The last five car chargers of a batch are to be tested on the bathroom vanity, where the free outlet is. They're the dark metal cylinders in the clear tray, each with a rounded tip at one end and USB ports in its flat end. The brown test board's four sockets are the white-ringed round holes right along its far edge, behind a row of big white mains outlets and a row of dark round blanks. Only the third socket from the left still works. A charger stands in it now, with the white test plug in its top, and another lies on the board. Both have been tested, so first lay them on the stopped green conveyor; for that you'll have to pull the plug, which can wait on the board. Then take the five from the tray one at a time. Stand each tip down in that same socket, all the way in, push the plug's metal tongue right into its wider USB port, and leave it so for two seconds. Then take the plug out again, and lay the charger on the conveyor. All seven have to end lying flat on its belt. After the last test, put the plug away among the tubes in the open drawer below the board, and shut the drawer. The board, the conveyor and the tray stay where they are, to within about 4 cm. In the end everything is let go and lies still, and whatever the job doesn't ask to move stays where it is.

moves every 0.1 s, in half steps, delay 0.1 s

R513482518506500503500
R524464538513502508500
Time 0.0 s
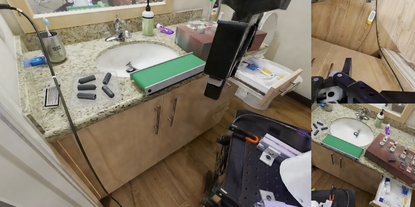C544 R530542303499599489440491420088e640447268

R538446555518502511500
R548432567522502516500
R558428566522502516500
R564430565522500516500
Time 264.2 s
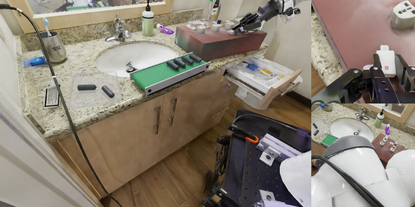C544 R599563446424564507508500600023e624462340

R496496499
R496496499
hold
hold
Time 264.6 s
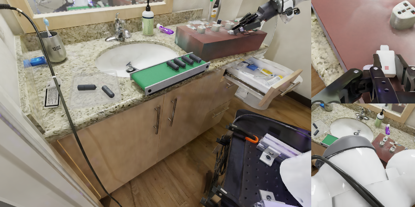C544 R599563446424564507509500600023e624462340

hold
hold
R502498500500498500521
R502498500500498500521
R500498500500498500521
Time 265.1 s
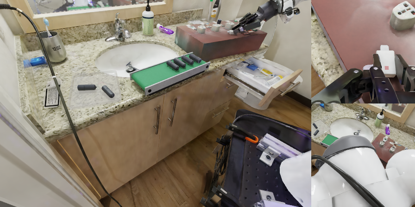C544 R598563446424564507509500600027e624462340

R500498500500498500514
R500498498500498500505
hold
hold
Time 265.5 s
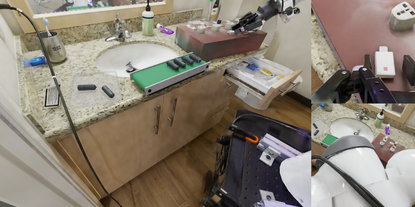C544 R598562446424564507509500600044e624462339

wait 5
R515486496
R529470497
R537454498501498492500
R537444498503498484500
R524436500505494470500
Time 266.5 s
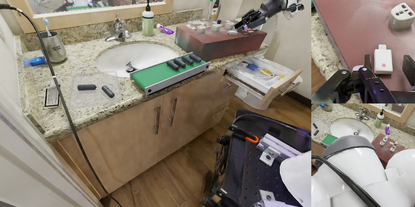C544 R602559446425566506507499600044e624461338

R508432501508492461500
R495434507509490455500
R489436516510492449500
R486446526513492447500
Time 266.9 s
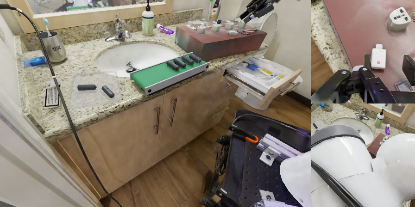C544 R603549446438578504499495600044e619456334

R486452534515492448500
R485460544514492450500
R484466550514492452500
R481476558514490452500
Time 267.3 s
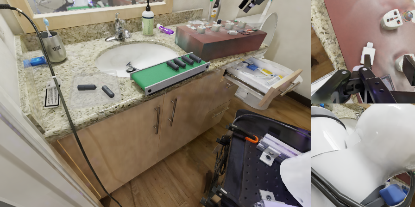C544 R600540450461592505491491599044e612452330

R477484565514490452500
R474496571514490452500
R471506576516488452500
R470520582516488452500
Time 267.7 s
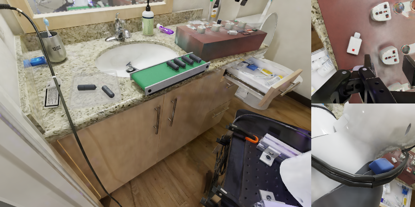C544 R597535456487599508481489598044e606452331

R470528584516488452500
R470536584514488454500
R470542584514486454500
R470548582514486454500
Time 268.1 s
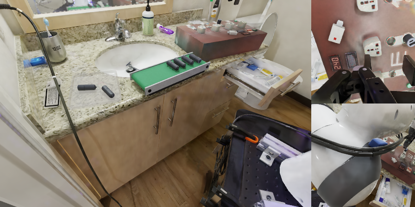C544 R593537464512598514472490595044e599456336

R473552579516486454500
R474558573516484452500
R477562569514484452500
R480568562514484454500
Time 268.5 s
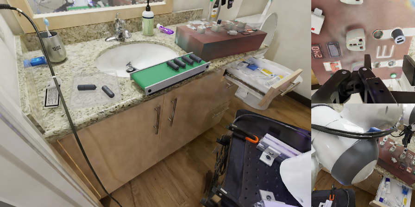C544 R591543472536591521463493593044e592463342

R481572558514484454500
R488574549513482456500
R491572543511484459500
R493556533509486471500
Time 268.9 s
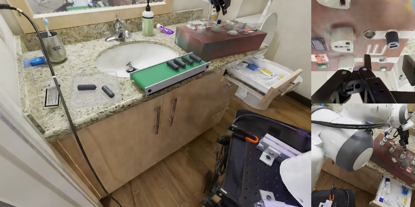C544 R590552477556578529456498590044e584470346

R497548532507490483500
R501538529504492490500
R506534527503492494500
R500528524502492498500
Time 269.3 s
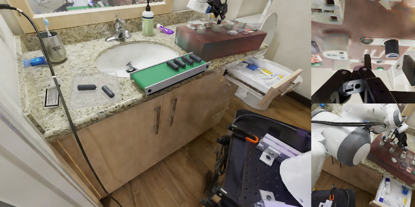C544 R591557479564570532454501589044e580474348

R496530522502492500500
R495532521502494502500
R496534522502494502500
R498536522500494502500
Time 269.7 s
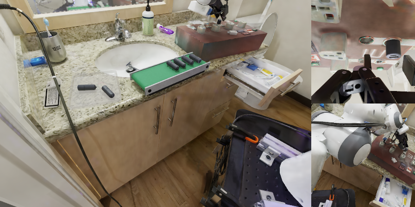C544 R593558481564569533453501588044e580475349

R498538522500494502500
R495534521500494502500
R493530519500494502500
R489526518501494504500
